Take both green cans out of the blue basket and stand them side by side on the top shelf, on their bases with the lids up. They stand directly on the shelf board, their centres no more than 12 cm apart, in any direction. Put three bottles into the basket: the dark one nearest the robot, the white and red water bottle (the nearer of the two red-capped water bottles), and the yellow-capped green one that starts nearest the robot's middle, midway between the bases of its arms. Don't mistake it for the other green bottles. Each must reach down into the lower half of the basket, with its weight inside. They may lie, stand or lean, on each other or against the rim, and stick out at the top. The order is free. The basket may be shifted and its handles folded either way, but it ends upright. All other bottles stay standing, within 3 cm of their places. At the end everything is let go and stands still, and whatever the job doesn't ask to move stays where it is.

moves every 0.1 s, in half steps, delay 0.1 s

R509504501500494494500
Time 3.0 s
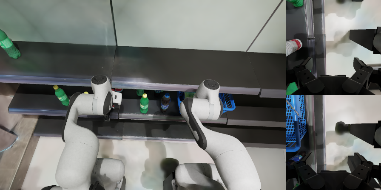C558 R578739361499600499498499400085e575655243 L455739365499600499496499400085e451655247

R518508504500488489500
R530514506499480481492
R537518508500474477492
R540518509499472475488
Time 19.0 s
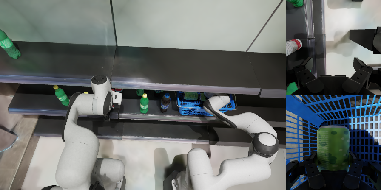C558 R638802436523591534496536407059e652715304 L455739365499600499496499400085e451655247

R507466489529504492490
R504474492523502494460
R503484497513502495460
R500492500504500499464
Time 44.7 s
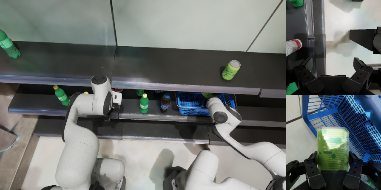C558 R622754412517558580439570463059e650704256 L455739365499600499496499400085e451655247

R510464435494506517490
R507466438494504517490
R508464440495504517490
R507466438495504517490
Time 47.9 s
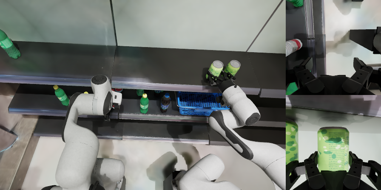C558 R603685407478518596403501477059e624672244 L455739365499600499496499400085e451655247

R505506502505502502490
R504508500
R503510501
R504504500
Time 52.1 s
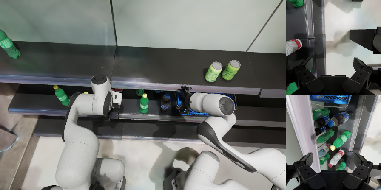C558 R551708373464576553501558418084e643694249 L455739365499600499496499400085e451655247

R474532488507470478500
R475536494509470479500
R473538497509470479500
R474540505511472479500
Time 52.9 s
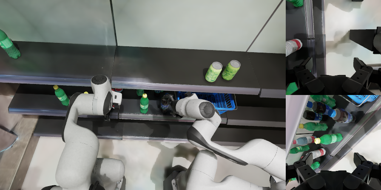C558 R540724372467580550554559440084e645690260 L455739365499600499496499400085e451655247

R470546524516474479500
R467548527518476479500
R468548529518476479500
R465550528520476478500e469448554
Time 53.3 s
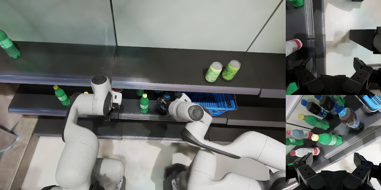C558 R534733376470579553573555459084e642682268 L455739365499600499496499400085e451655247

R466548530520476478500
R465548532521478477500
R463548533521478477500
R461550533522480479500
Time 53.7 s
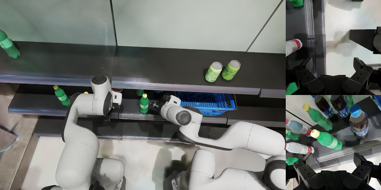C558 R527744381474576559587545481084e633671279 L455739365499600499496499400085e451655247

R464550535522480479500
R465550538524480478500
R467546538522482479500
R480528527513490489500e444474538
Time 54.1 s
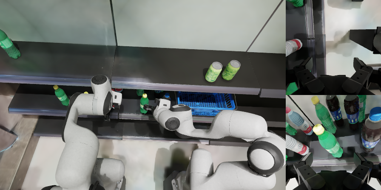C558 R519754388477570567595530501084e618660291 L455739365499600499496499400085e451655247

R485522523510494492500e453482528
R489520521511492490500
R483526523513492489500
R483520519510494492500
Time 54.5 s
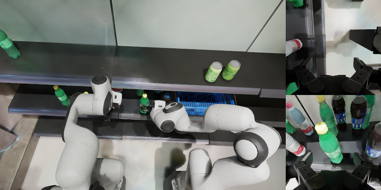C558 R516759392478566572597522509084e608656298 L455739365499600499496499400085e451655247

R492514518507494495500
R497512514505496496500
R494510513505496496500
R491510512507496495500
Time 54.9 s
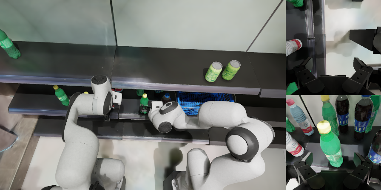C558 R514762395478564574598517514084e602655302 L455739365499600499496499400085e451655247

R491510512507498495500
R496510512505498496500
R495508508
R498502507
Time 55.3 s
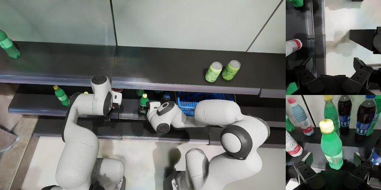C558 R513764396479562576598513516084e598654304 L455739365499600499496499400085e451655247

hold
hold
hold
R496510512506496493500
R490522525511492490500
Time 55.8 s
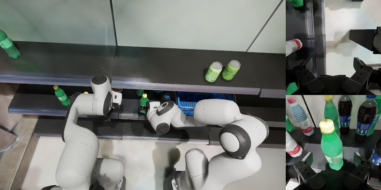C558 R513765397479562576598512517084e596654305 L455739365499600499496499400085e451655247

R483532534513492489500
R480532537513492489500
R487532541510496492500
R491534544507496495500
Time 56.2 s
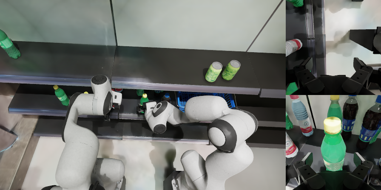C558 R510770403480557580597503523084e589655311 L455739365499600499496499400085e451655247

R490526536
R494522530501500497500
R495508515501500497460
R495502504502500499460
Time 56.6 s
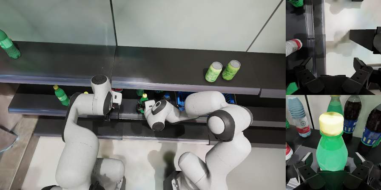C558 R508775410480555581597500524083e592660321 L455739365499600499496499400085e451655247

R499500498500500500460
R503502501500500500460
R498502501500500500460
R498502501500500500460
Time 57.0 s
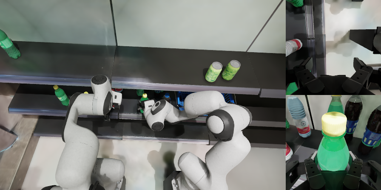C558 R508775410480555581597500524058e591660322 L455739365499600499496499400085e451655247

R498502501500500500460
R498502501500500500460
R499488503
R499476503501500502490
R502460499501498508490e510486471
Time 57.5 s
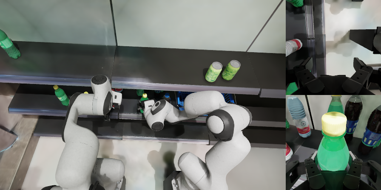C558 R508775410480555581597500524058e592660321 L455739365499600499496499400085e451655247

R507452495502496512490e518484463
R520462486497496516490
R531470480494496519490
R524474483497496516490
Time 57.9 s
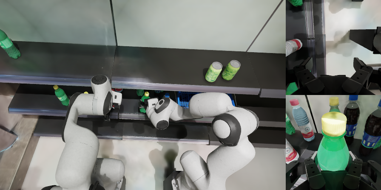C558 R510768408473555579596510526057e596658316 L455739365499600499496499400085e451655247

R516478490500498513490
R503488497e533512498
R497490499e517506500
R497492503
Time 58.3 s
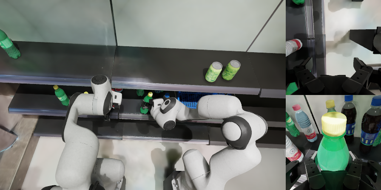C558 R514766406468554578595517527057e603659312 L455739365499600499496499400085e451655247

R499494503
R498494501
R498494501
R501494502
hold
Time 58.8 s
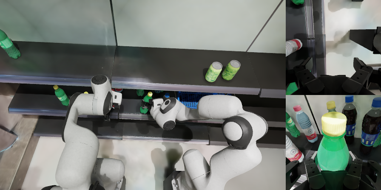C558 R513765406468553578595517527057e604660313 L455739365499600499496499400085e451655247

hold
hold
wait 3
R522488485495500510490
R545478471491500521490
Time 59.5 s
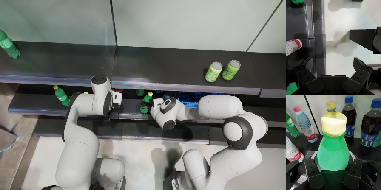C558 R514765406468553578595518527057e606660311 L455739365499600499496499400085e451655247

R556474467491500522490
R557472470495500521490e619554452
R546470468495500521490e610562447
R550466467493500522490
